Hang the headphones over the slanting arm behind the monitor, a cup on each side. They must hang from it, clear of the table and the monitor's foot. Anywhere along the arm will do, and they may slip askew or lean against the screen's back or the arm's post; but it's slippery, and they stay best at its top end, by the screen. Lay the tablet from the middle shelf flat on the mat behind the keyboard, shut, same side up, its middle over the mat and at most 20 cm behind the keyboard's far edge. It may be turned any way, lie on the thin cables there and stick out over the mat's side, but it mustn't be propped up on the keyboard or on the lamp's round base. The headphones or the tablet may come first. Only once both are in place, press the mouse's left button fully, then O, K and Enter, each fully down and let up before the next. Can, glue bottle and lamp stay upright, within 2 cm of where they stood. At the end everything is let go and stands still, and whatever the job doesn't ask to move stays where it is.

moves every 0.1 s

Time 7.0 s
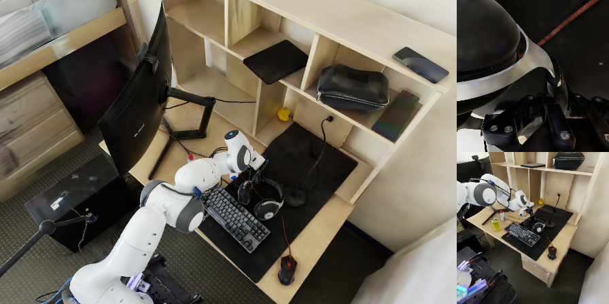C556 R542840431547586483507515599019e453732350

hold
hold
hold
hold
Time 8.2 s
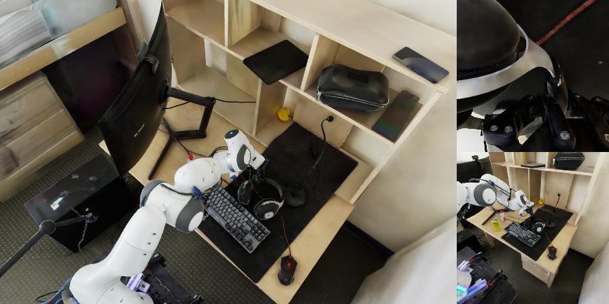C556 R542839431547586483507516599019e453731350

R492454506
R489444506
R485440504501499502490
R481440503503498504490
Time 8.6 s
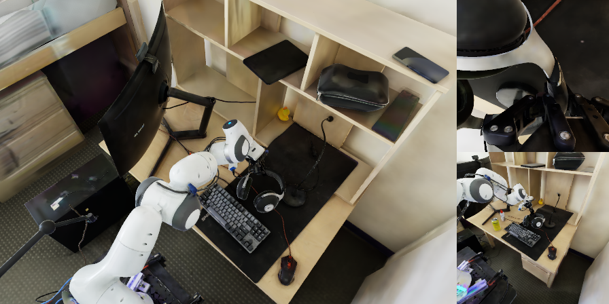C556 R541824435548586484507515599019e451725349

R472437500507494508490
R463433496510492511490
R455429493513489515490
R451425491516487516490
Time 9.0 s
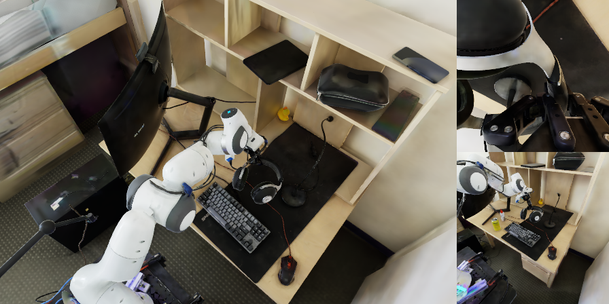C556 R533805439539592495499506600019e449711343

R449424490517486517490
R447425489518485516490
R446427489518485515490
R447428489518486514490
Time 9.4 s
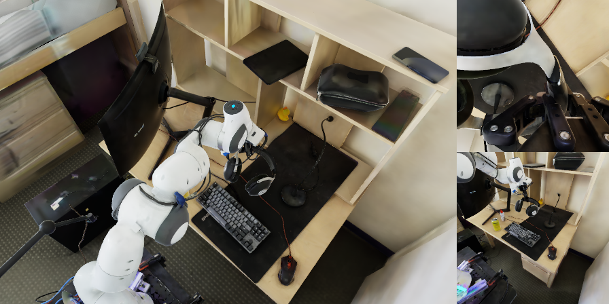C556 R520783440520597516486486598019e446695329

R448429490517486514490
R450429491517487513490
R451431491517487513490
R452433491517487513490
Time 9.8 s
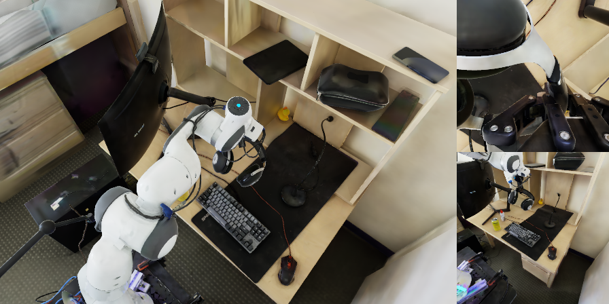C556 R506761441500593537476465590019e441685318

R453436492517487512490
R455439494517488512490
R458444497517489511490
R460448500517489510490
